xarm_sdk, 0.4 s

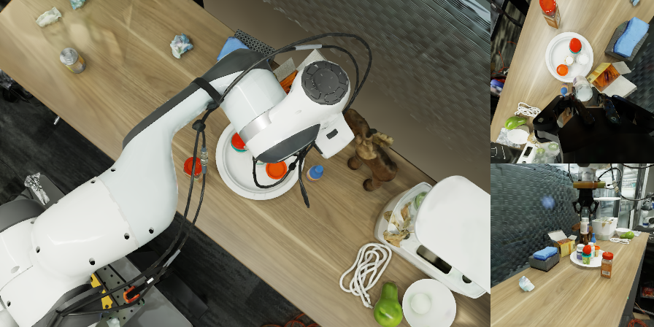R 692 -96 211, 1 3 -100, 79 61 2, 39. Camera 451 -186 1212, 11 11 -99, 72 -69 0
arm.set_servo_cartesian([692.5, -95.8, 210.8, 178.7, -1.1, 128.0])
arm.set_gripper_position(396)

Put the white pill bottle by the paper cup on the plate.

arm.set_servo_cartesian([688.6, -86.5, 121.9, 180.4, -0.2, 127.8])
arm.set_gripper_position(0)
